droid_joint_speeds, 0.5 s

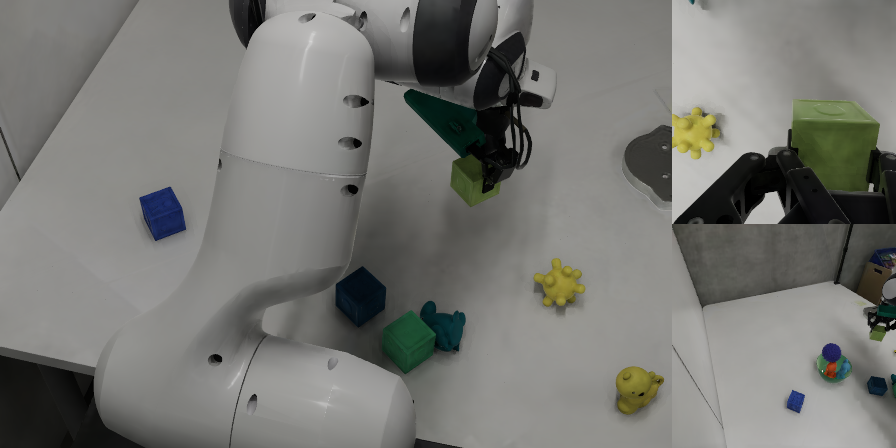R joints -3 40 -10 -106 8 144 31, 623 -143 147, -1 -3 -100, 74 68 -3, 48. Camera -326 -140 1115, 63 14 -76, 22 -98 0

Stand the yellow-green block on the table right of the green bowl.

[-0.11, 0.29, 0.04, 0.21, 0.02, 0.07, -0.08, 0.91]
